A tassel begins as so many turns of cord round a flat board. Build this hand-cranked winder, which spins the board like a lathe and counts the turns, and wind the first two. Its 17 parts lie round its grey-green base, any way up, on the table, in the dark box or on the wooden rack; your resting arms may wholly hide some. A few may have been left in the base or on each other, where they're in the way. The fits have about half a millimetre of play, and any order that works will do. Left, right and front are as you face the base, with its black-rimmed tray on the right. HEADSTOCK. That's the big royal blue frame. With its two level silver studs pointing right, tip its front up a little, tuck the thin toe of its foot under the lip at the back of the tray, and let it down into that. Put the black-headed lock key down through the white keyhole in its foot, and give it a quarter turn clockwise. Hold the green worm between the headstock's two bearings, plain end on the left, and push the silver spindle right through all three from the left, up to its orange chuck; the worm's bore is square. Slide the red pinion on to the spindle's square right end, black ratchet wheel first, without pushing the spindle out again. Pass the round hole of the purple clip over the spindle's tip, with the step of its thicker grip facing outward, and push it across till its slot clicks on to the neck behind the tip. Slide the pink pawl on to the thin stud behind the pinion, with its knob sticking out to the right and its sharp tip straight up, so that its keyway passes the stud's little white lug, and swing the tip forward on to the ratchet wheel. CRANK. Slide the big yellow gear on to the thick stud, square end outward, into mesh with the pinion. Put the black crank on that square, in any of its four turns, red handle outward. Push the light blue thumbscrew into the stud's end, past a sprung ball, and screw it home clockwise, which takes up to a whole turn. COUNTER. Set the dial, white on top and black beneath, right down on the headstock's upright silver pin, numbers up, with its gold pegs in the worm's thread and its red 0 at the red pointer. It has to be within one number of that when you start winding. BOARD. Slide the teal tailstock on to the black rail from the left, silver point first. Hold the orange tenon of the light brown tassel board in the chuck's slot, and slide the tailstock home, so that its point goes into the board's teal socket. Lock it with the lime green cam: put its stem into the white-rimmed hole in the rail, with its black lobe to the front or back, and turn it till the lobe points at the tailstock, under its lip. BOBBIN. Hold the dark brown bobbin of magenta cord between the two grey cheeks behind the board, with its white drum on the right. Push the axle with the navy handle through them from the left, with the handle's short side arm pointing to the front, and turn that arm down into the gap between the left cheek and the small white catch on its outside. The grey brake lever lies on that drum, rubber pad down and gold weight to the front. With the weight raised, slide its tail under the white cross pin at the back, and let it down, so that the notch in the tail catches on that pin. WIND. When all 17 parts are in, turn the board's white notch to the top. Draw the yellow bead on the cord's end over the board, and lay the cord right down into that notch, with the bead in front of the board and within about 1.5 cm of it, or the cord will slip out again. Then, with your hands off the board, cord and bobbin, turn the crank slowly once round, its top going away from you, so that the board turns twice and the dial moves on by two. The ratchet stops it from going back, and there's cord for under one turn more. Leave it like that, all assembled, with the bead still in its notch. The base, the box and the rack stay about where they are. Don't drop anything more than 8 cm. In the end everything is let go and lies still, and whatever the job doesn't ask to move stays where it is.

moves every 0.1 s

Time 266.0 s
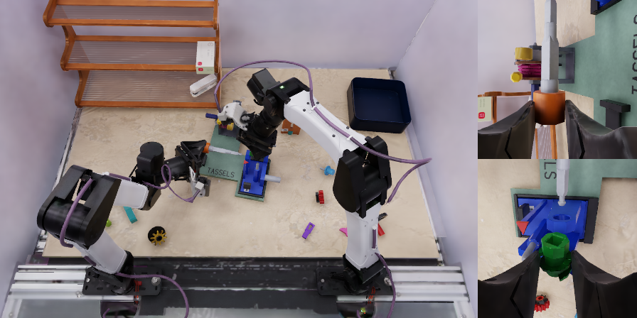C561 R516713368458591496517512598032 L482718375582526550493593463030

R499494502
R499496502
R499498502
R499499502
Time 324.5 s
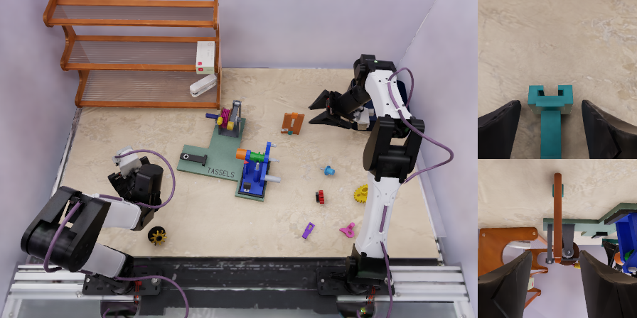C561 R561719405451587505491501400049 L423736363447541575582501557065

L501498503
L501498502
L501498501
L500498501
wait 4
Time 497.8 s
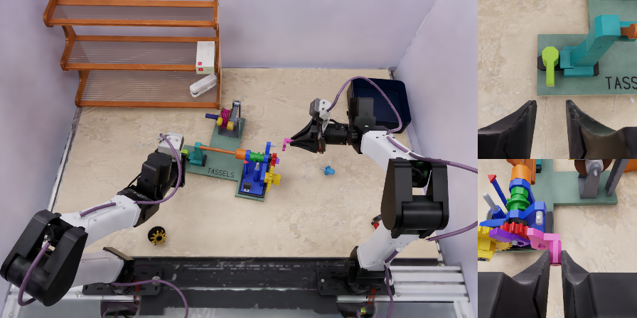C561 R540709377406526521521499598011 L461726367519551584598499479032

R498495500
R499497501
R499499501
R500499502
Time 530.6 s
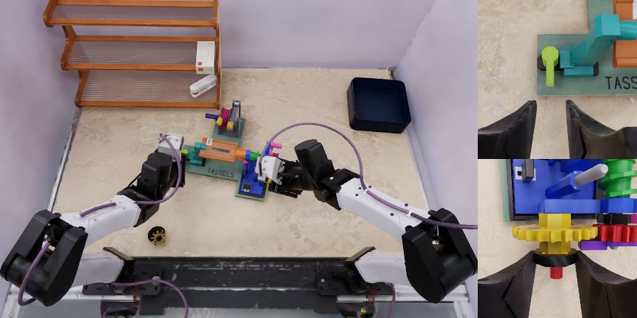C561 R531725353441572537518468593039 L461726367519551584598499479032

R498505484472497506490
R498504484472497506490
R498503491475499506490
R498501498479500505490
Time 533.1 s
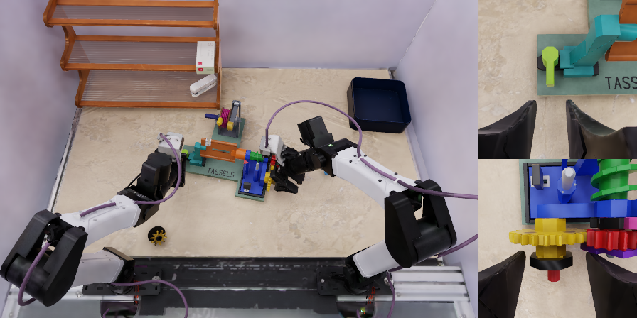C561 R531725354434574513520501598062 L461726367519551584598499479032

R515496489495500496500
R519483493498500498500
R523471499502501500500
R519471500503500501500
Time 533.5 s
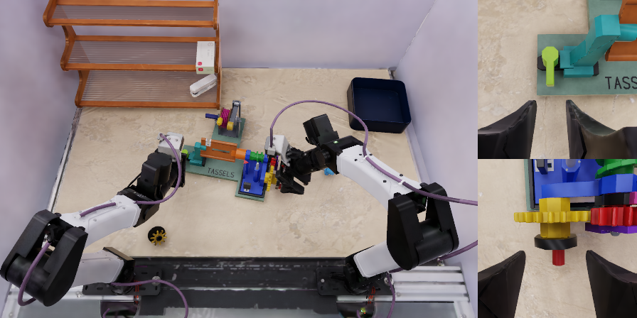C561 R536722353436576512522503598062 L461726367519551584598499479032

R512478498
R505490494
R503497492
R502497494
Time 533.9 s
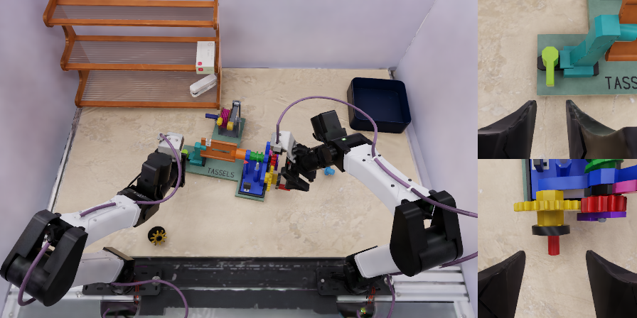C561 R537719353435575513521501598062 L461726367519551584598499479032

R502497495
R502496497
R501496498
R501496500
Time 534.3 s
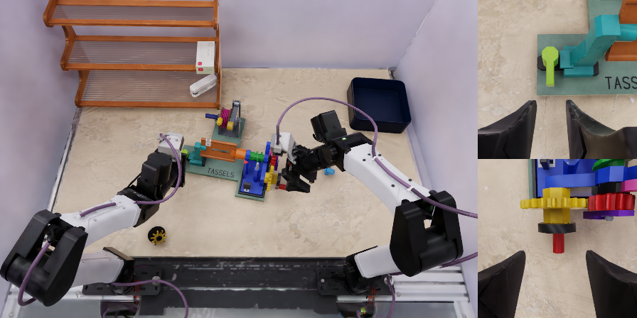C561 R537719351435576511520503598062 L461726367519551584598499479032

R501497501
R501498501
hold
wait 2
R514504505503503497500
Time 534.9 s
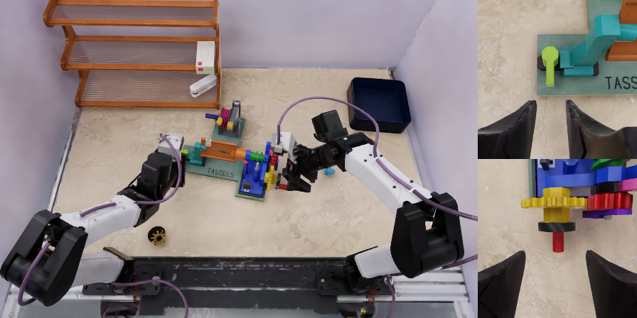C561 R538718352435575512520502598062 L461726367519551584598499479032

R528507510506506495500
R541511513508508492500
R536514509507507492500
R538519507506507491492
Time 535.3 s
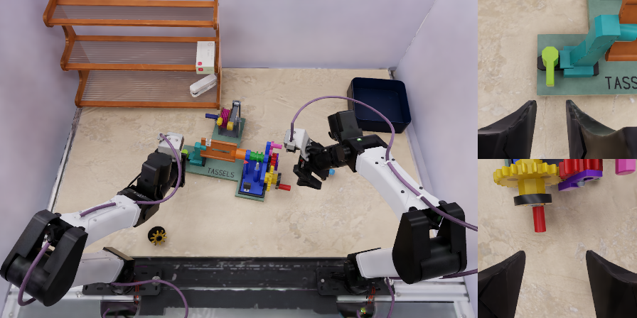C561 R547717355438576521527495596062 L461726367519551584598499479032

R541520508506508490492
R547521510507510490493
R551520512508511489494
R550520512508510489495
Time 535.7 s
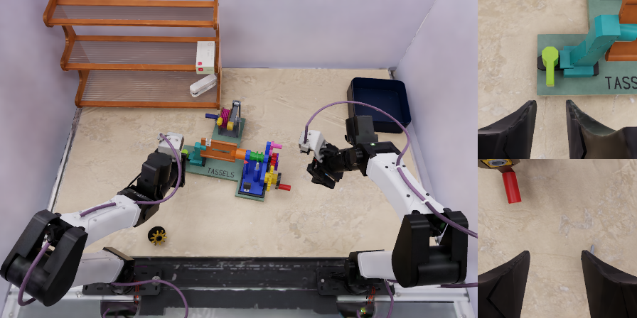C561 R559720358445577532536488592052 L461726367519551584598499479032

R546519512507510490500
R536517509506507491500
R530516506504506492495
R526515503503506493495
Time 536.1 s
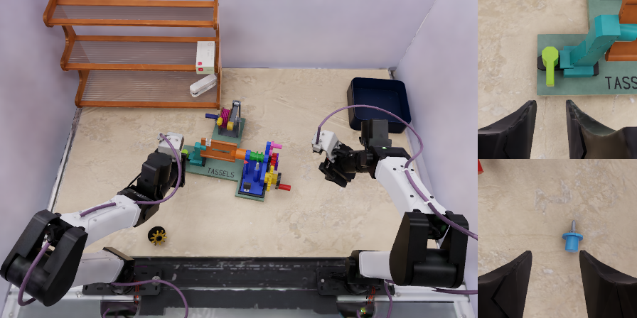C561 R569723361452578540543481588047 L461726367519551584598499479032

R526515502501507494500
R524516500501506494500
R520515499500505494500
R517515498500504495500
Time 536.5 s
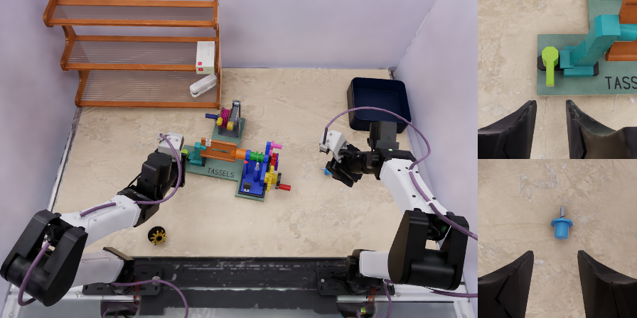C561 R575724362455578544547478586045 L461726367519551584598499479032

R515515498499504495500
R515515498499505495500
R515515498499505496500
R514515497498504496500
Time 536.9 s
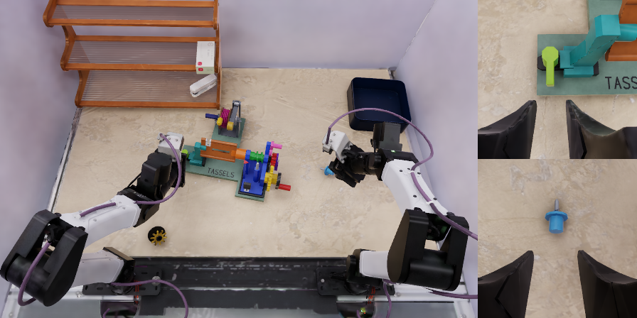C561 R578724362458578546549477584045 L461726367519551584598499479032

R512514497498503496500
R508514497498502496500
R506514497498502496500
R505514496498502497500
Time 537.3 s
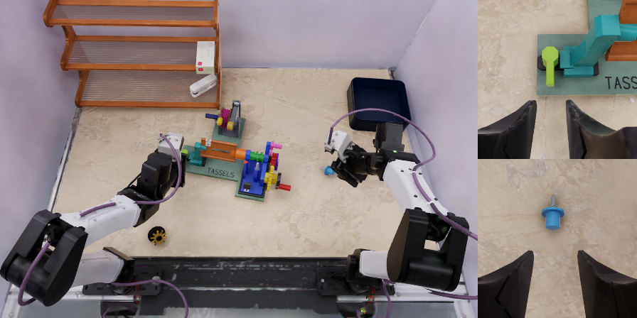C561 R579724362458578547550476584045 L461726367519551584598499479032

R505514496498502497500
R505514496497502497500
R505512496497502497500
R504507499498501498500
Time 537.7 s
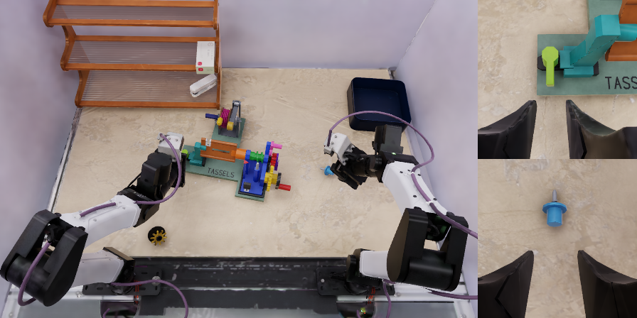C561 R580727362461579546550476583045 L461726367519551584598499479032

R502505499
R500504499
R499502499
hold
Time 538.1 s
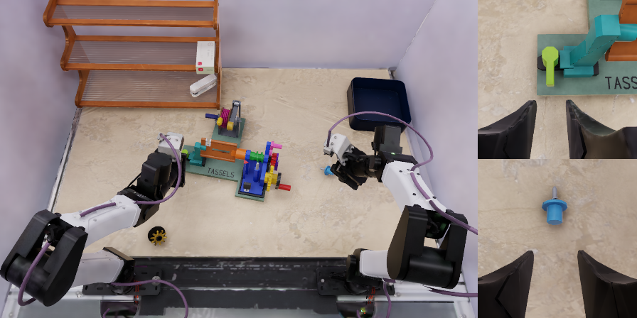C561 R580728361462580546550477583045 L461726367519551584598499479032

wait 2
R496502499494504507500
R493505499488508514500
R492506501484511518500
R492500506484513521500
